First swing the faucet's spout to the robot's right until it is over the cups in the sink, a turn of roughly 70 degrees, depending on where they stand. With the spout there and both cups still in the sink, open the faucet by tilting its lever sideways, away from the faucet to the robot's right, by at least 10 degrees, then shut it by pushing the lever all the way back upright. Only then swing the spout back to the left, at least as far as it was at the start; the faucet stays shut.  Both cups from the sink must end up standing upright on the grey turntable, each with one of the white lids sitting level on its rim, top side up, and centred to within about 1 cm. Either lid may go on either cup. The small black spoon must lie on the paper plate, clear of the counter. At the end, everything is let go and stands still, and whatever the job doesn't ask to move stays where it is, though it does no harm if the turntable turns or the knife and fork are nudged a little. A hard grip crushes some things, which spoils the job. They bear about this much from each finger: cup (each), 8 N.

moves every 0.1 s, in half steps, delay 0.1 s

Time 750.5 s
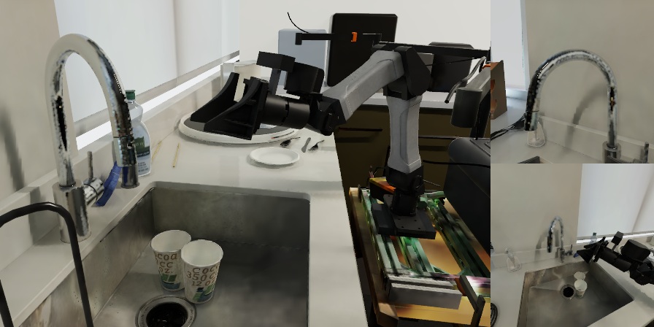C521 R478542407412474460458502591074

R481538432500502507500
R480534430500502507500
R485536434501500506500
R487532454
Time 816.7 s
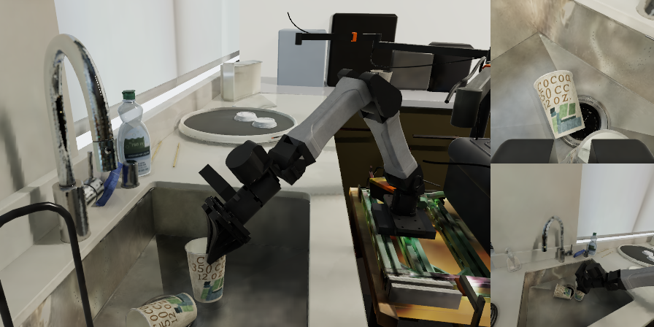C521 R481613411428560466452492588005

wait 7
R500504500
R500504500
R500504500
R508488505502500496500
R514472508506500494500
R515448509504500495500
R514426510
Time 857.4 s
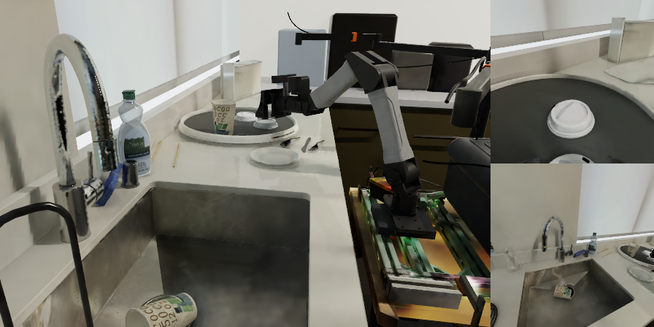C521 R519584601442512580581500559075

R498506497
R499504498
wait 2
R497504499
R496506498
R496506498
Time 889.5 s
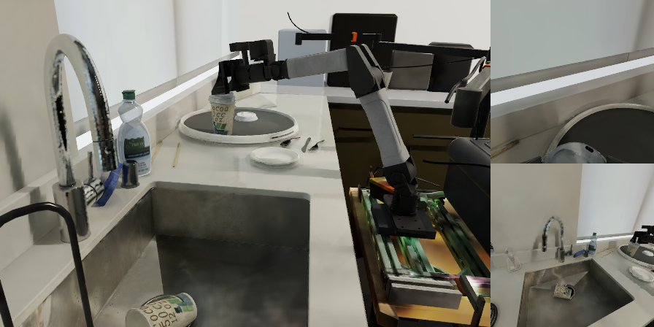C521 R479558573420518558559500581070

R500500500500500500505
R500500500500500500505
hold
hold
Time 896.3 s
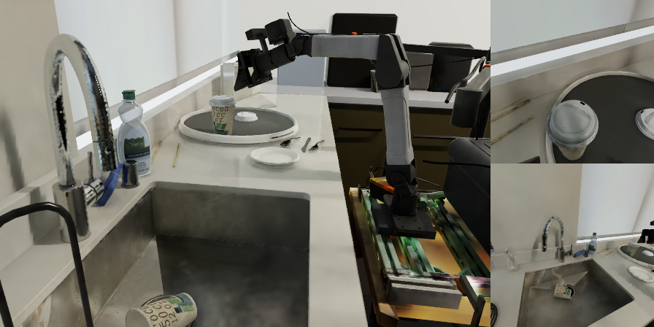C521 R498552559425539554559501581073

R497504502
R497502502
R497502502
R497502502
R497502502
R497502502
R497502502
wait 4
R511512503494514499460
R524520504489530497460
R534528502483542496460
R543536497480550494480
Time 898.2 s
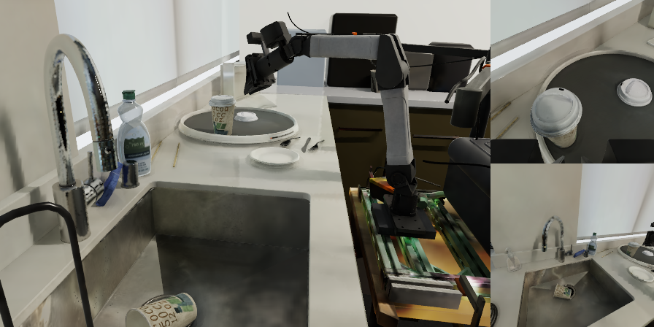C521 R504558559446549569581509557018

R560532493479558492500
R556528496479558492500
R553528495480556491500
R554530492480556491500
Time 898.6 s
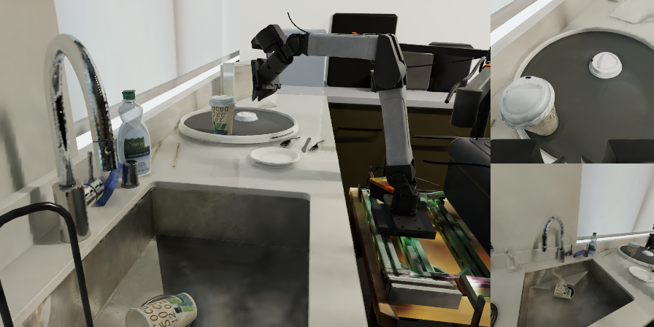C521 R510562558466558574593513533018

R559534489479556489500
R560532486479556489500
R556528488482550490500
R552522489486544490500
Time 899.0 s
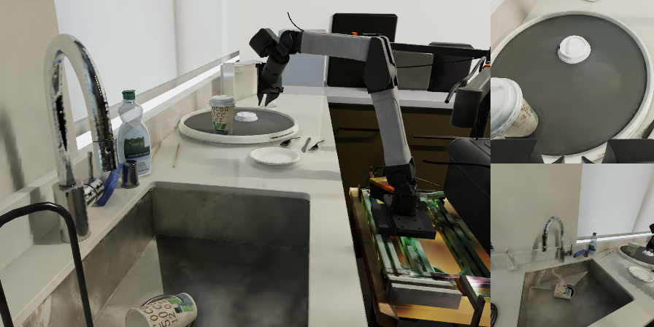C521 R516567557486566574599513508018

R549520488487538491500
R546516490489534490500
R552518489486540490500
R556520488484548489500
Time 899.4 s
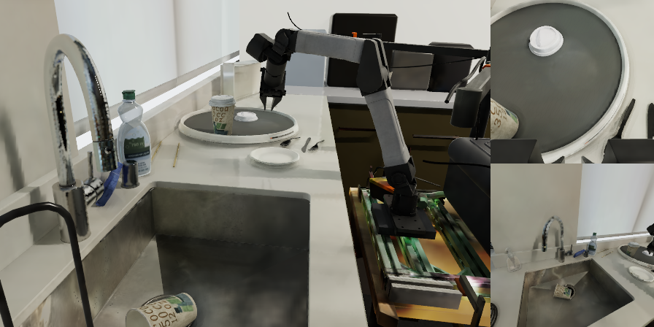C521 R520569555498571570599511492018

R553522490483550492500
R550522493484552493500
R550524497487548499500
R542516500492534498500
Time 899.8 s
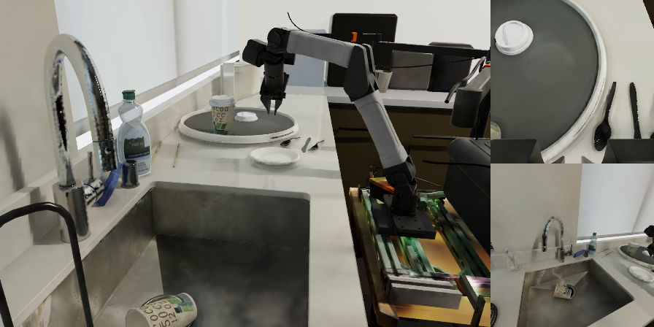C521 R524573554514577562594509467018

R532506499496520498500
R519502500499510498500
R512500500499506498500
R512500500
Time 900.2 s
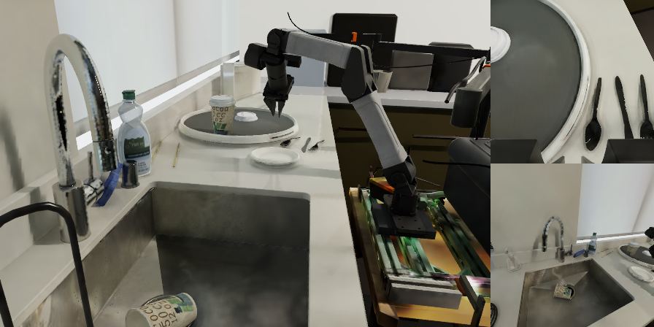C521 R527574554519578560591509460018

R512500500
R508500502
R506500501
R504500502
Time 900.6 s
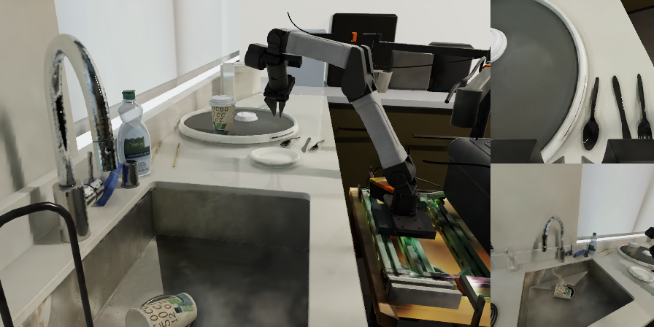C521 R528574554520578559591508459018

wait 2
R508516521501506506500
R515534540501514513500
R532550551501518516500
R531538554504520521500
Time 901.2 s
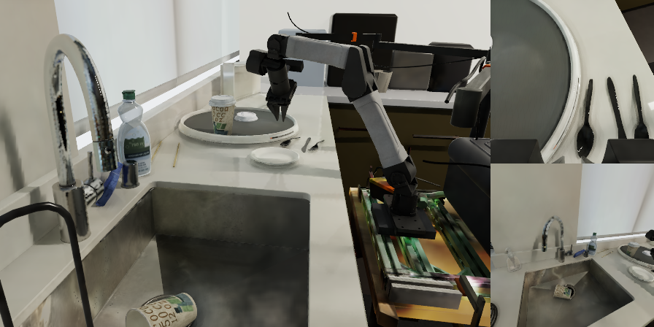C521 R534583558528579554588501453018

R516512544508514528500
R500496533511508529500
R492494521510504527500
R491498515507502522500
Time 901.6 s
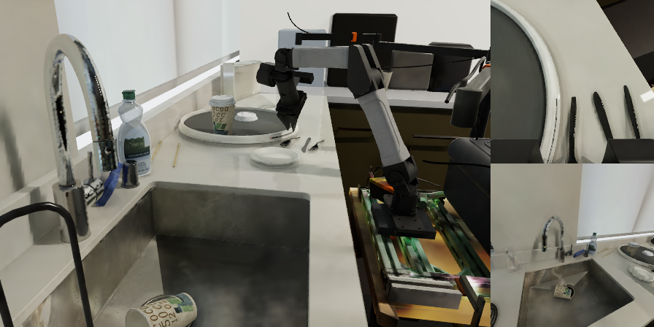C521 R541589564531580551583503445018

R485496510507500519500
R484496508506498517500
R487494506506498517500
R489494505505498516500
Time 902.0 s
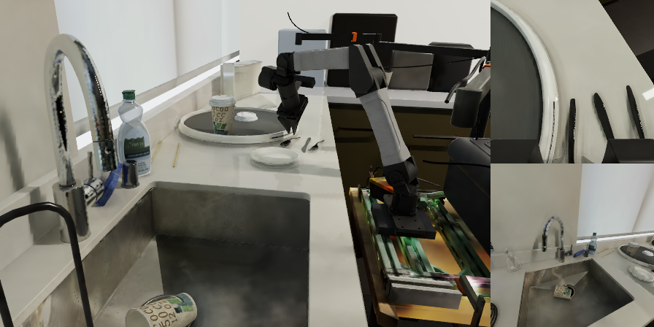C521 R542592564531580551583504444018

R488492503505498516500
R486490504505498516500
R488490503505496516500
R488488503505496516500
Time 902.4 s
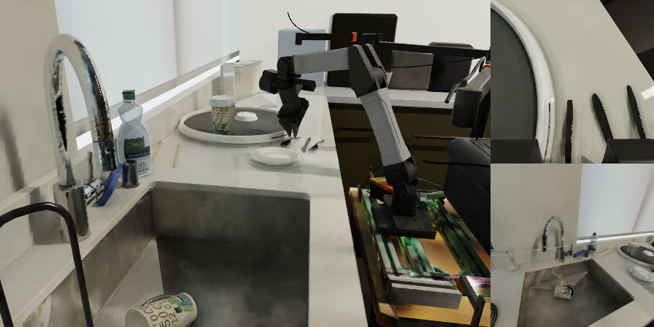C521 R543595564532580550582503443018

R485484502505496516500
R483478503507496515500
R482474502507496515500
R482474502507496515500
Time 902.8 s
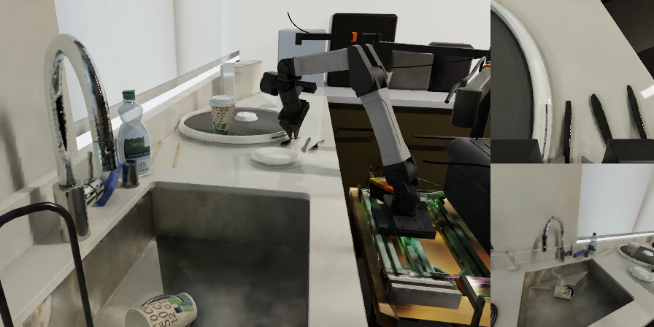C521 R543596565532581550582503443018

R482474502507496515500
R482476502507496515500
R484478501506496513500
R487486499504496510500
R492498498
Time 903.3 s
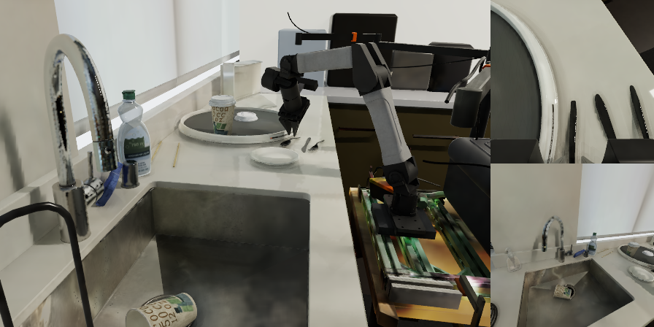C521 R542593565527581553582509443018

R496506498
R501508497
R502504499
R502504499
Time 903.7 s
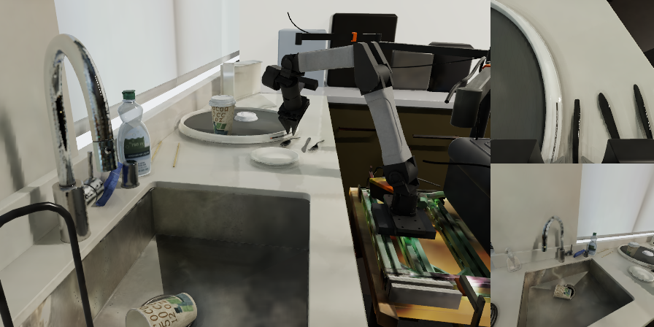C521 R541592565525581553582511444018

R502504499
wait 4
R499510503
R498516504500500500500
R497522502
R497524502
R497520502
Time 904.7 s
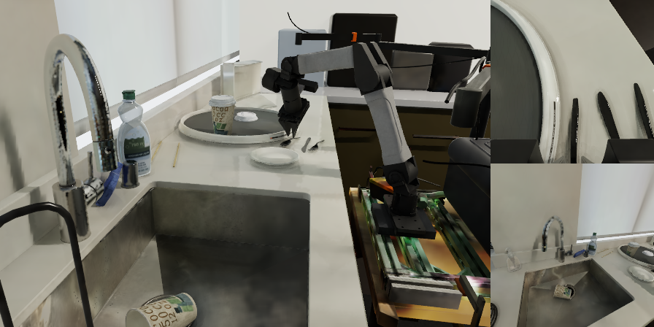C521 R542595564526581552583510444018

R495516503
R495516503499500503500
R497514502
R497510502
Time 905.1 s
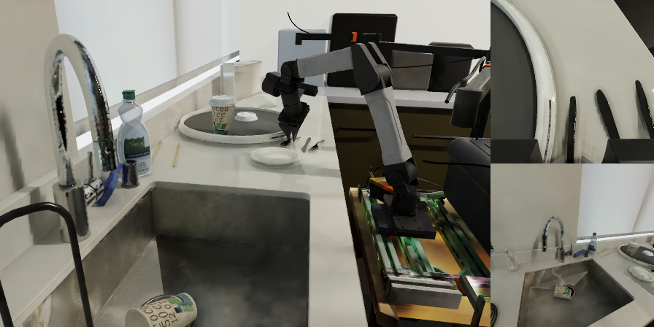C521 R542598564526581552583509444018

R496506500
R495502503
R495500503
R495500503
R495500503
R495500503
R495500503
R495500503
R495500503
R497500502
R497500502
R497500502
R497500502
R497500502
R497500502
R497500502
R497500502
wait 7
R498500501500500500495
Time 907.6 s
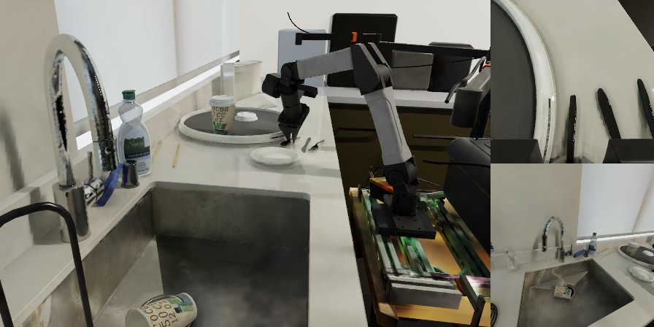C521 R541599564526582552583509445018

R498500501500500500495
R498500501500500500492
R508502495499500494494
R515504490496500490495
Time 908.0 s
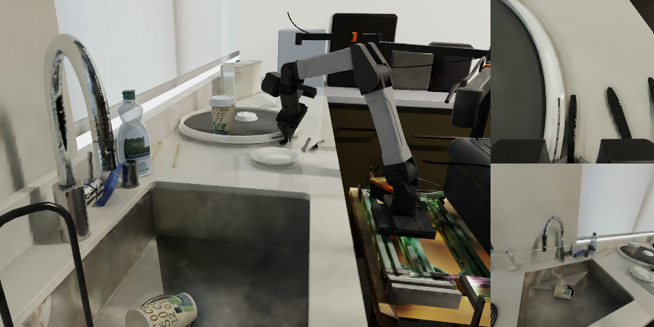C521 R539598566522582553583514445011

R515504490496500490495
R516504492496500490495
R516504492496500490495
R515472490497500492505
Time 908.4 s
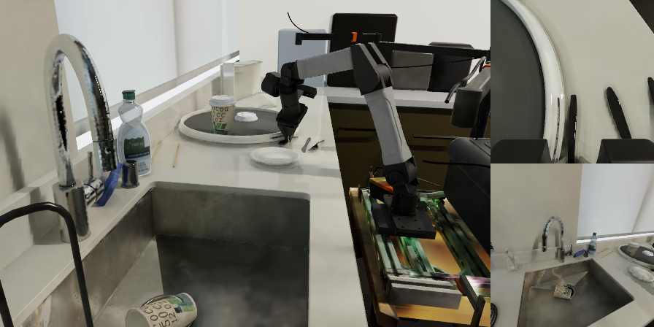C521 R540598565523582553583513445011

R514438492499500494500
R508412495
R506400494
R511436491
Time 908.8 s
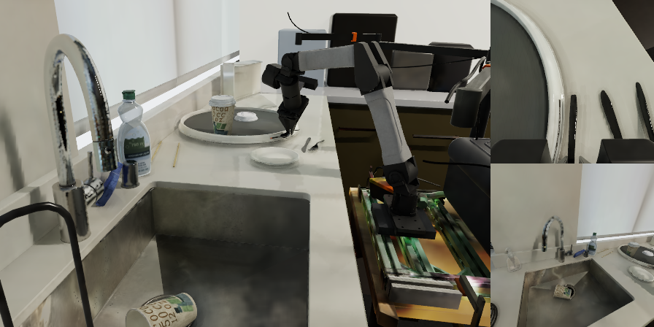C521 R540589565523582553583513445011

R516474488496500490500
R516504488494500490500
R512506493496500490500
R504504500
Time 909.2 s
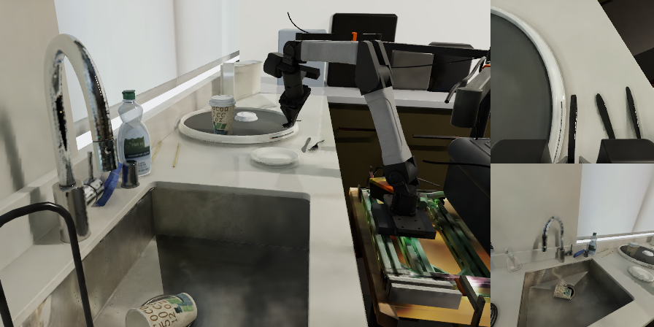C521 R541583563524582552583511445011

R501504502
R499502503
R498498504
R497496502
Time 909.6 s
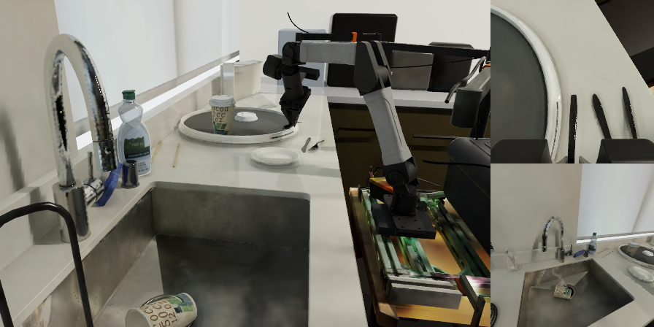C521 R542584563526582551583509445011

R497496502
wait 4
R487498487501486502500
R476494473502470503500
R469492451502456503500
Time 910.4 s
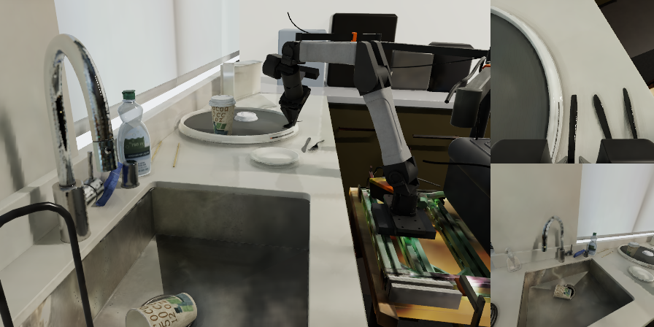C521 R541585563525581552585507448011

R468482437501448506500
R465464432503446512500
R462460432503444517500
R461470430502444515500
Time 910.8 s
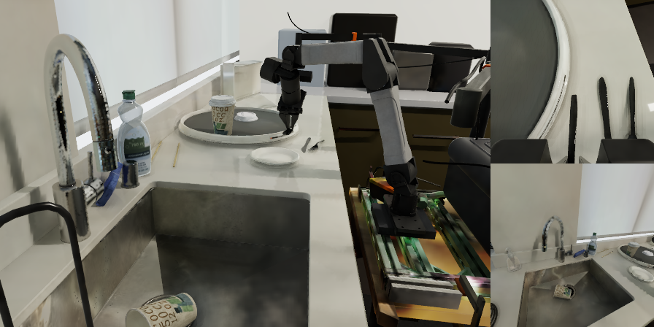C521 R538585553516581556594504467011

R460480428501444513500
R457488430499444513500
R455492432499444513500
R455494432499442513500
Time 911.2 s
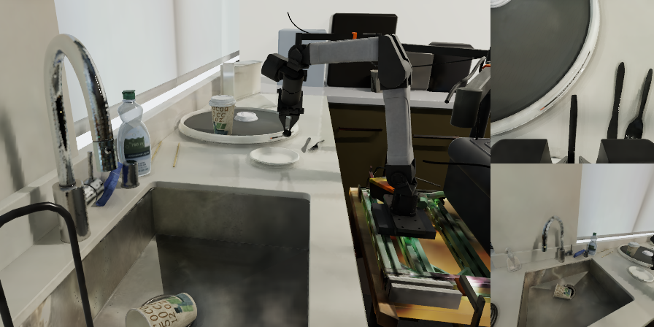C521 R533584541498582557600505496011

R455494429499442513500
R455496429500442514500
R455498432500444514500
R460504440500452514500
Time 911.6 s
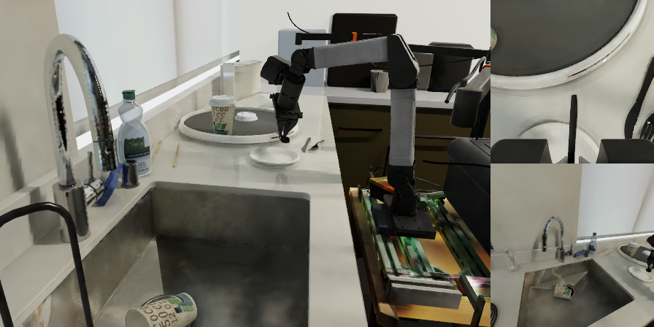C521 R528586532485583554598505519011

R463506448500458514500
R472502466500472514500
R481504477500480514500
R486506485500486514500
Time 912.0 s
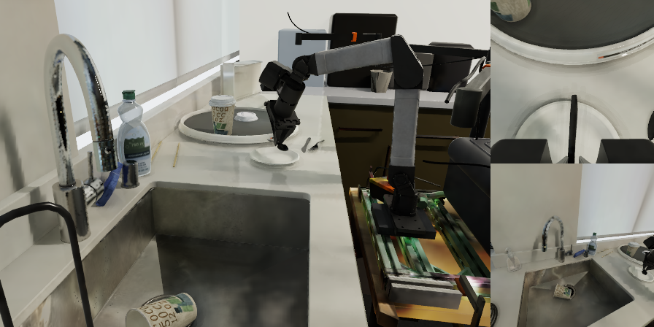C521 R525589525476583551594506535011

R492510486499490513500
R492508486499490513500
R493504488499492513500
R493502488499492513500
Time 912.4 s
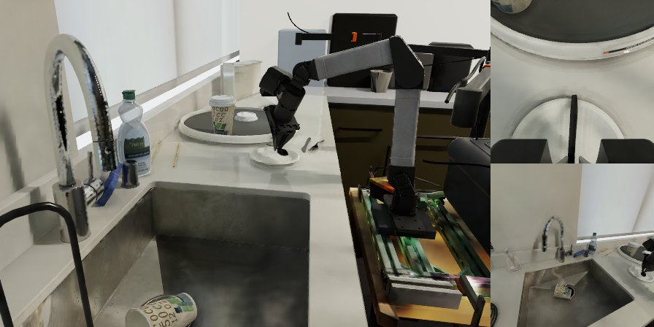C521 R525594525475583550593506537011

R494502487497492511500
R495502489497492511500
R495500489497492511500
R495496489497494511500
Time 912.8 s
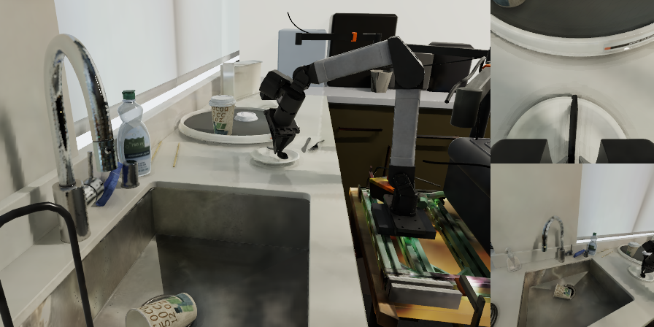C521 R525596525475583550593506537011

R495492489497494511500
R497492488497494511500
R497492488497494511500
R497490488496494509500
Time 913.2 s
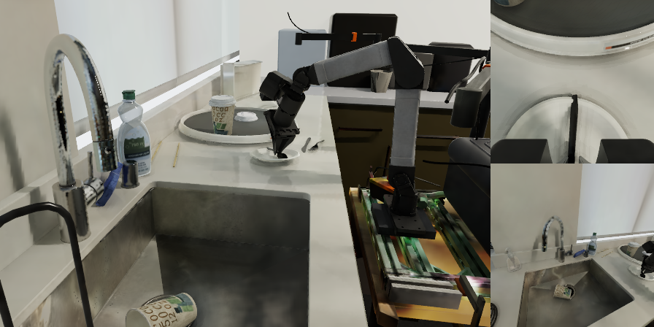C521 R525596525474583550593506537010

R495490489498494508500
R494492494499496506500
R498498497
hold
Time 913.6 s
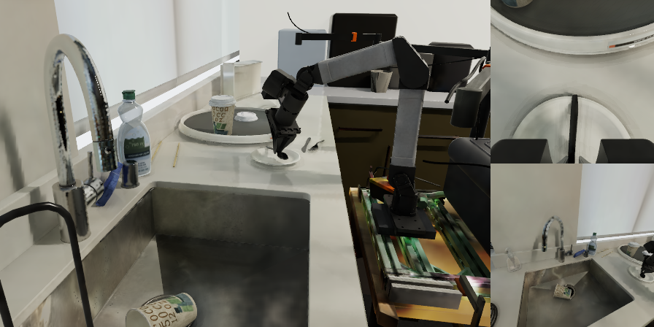C521 R524595523470582549592510539010

hold
hold
hold
hold
R504500500499500498514
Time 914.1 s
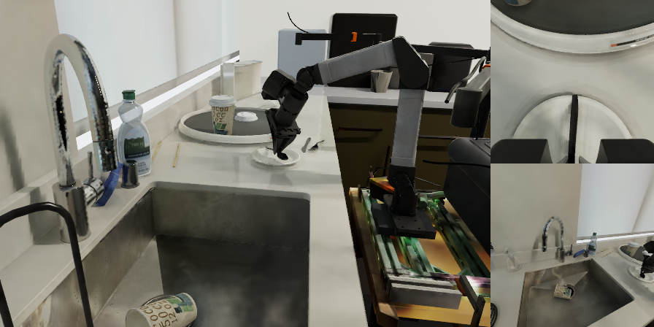C521 R524595523470582548591510539010

R510504496498500497514
R511476495499496494511
R512450493497492492500
R500432486502478492500
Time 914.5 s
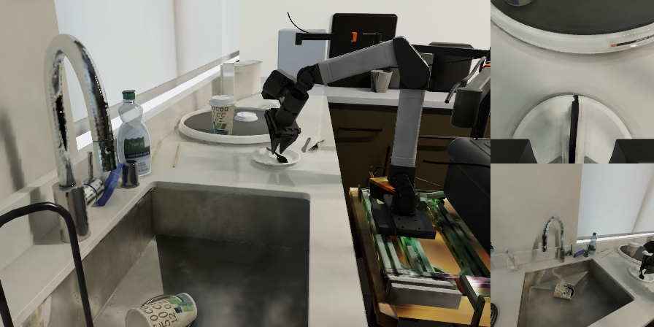C521 R525594523471583548591509540024

R486418481507464496500
R482434471508452495500
R488454465509446492500
R489468464507446489500
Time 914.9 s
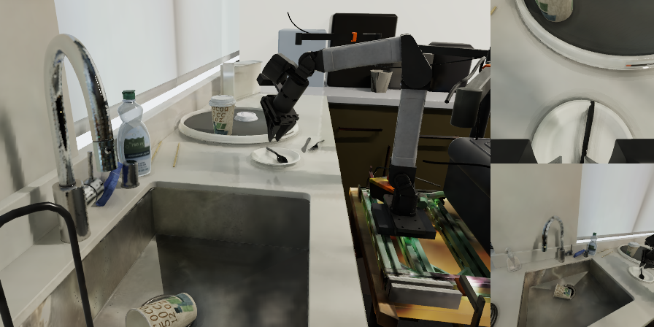C521 R521583520460580545581508558024

R488470462508446490500
R482468460507446493500
R479468454508446495500
R471470445508446497540
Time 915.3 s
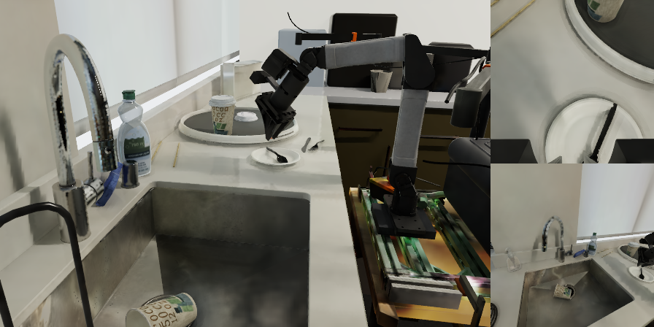C521 R518581515453580538566503575024

R465470440507446500540
R458474429505450504530
R453480425504454507508
R456484440503464508500
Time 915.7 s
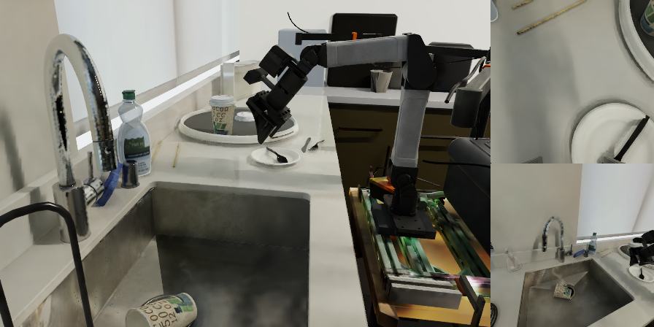C521 R513579503444579524540500592067

R451486441501466509500
R447490439501468509500
R444494433501468509500
R439500425501466509500
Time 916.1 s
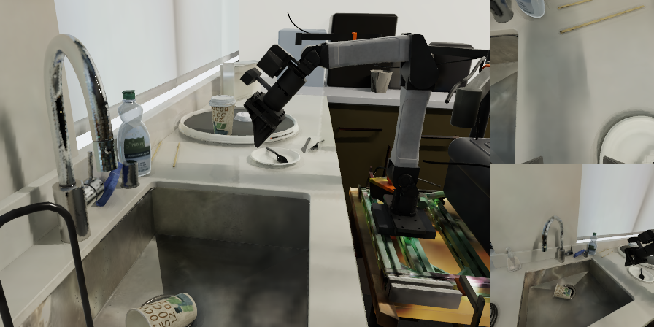C521 R509577493438577516525501597066

R438508423500466507500
R438512428499466506500
R437510426500466507500
R438508423500466507500
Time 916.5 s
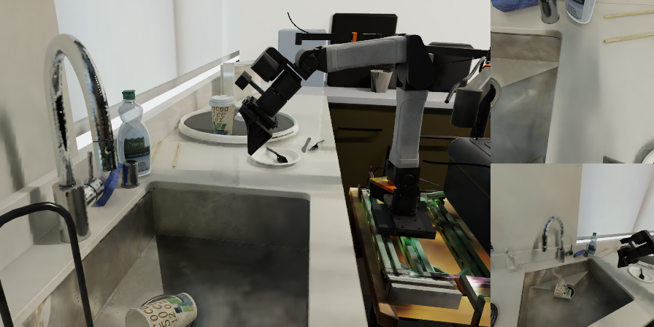C521 R502579479434575502504501600066

R439508425500466507500
R439512421500466507500
R440516422500466507500
R440522419500466507500
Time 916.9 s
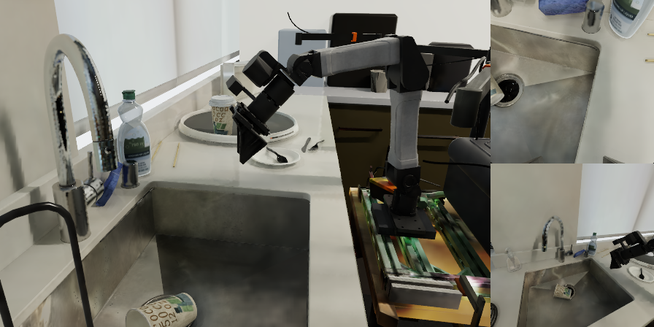C521 R495580467432573490486501599066

R441528417500466507500
R442532418500466507500
R444534417499468506500
R453524444499478506500
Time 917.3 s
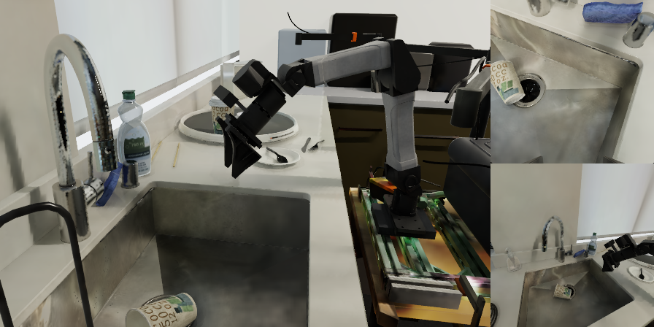C521 R489584454433571478469501595066

R455528443499478506500
R456534440499478506500
R455538439499478506500
R457552430499476503500
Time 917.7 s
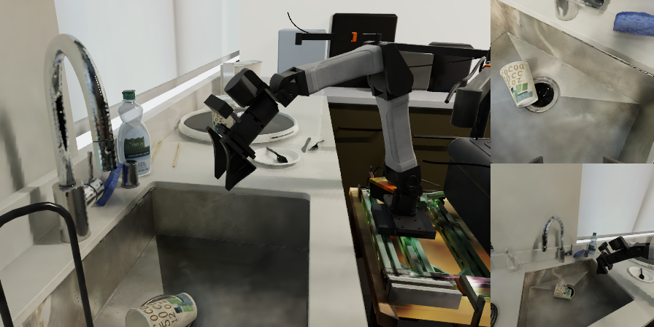C521 R485588445434569470458500591066

R457556428498476501500
R457550435498478504500
R459554434498478504500
R461560435498478504500
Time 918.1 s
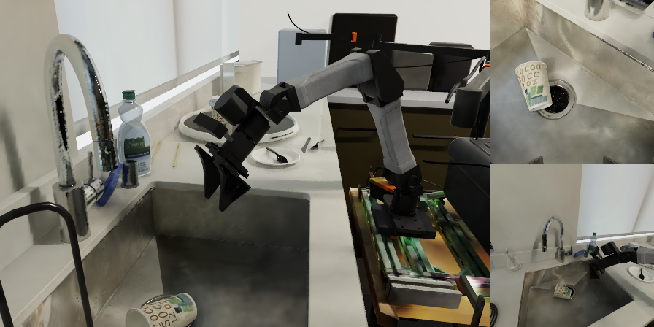C521 R482596435439569462447501585066

R462558439499480503500
R465564437498480501500
R466568434498480501500
R467564440498482501500
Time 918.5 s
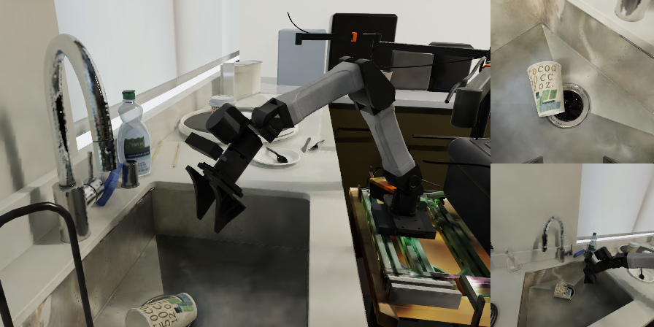C521 R479604425443568455439501579066

R470568441500482500500
R473566446500482500500
R474562450500484500500
R476554458499488498500
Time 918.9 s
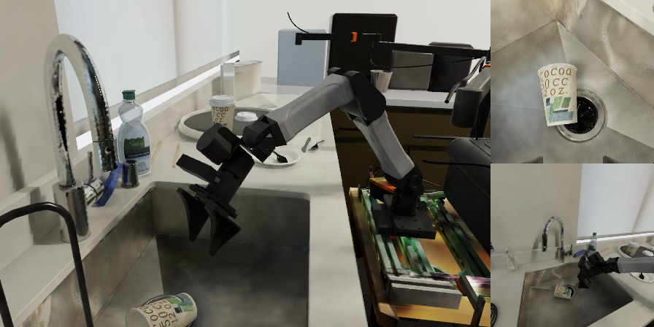C521 R476612417447568450432501573066

R479548466499490498508
R480544472499492498508
R481542477500494500505
R483542480
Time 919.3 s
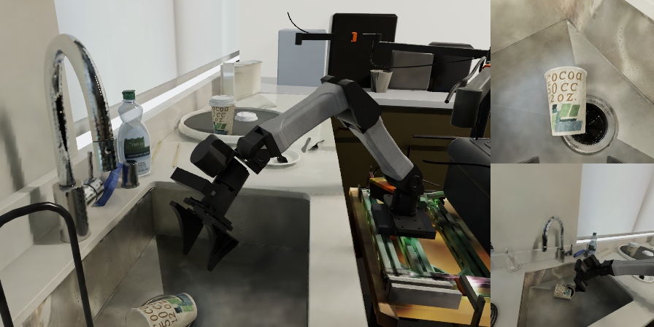C521 R474615413449568447429501570075

R486540481501496497500
R487540482
R485540483501496497500
R489542486501496497500
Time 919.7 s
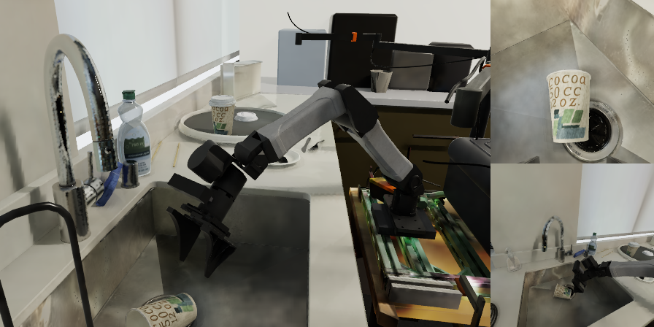C521 R473617410449567446427500569074

R491540489
R492536491
R491532494
R490530495
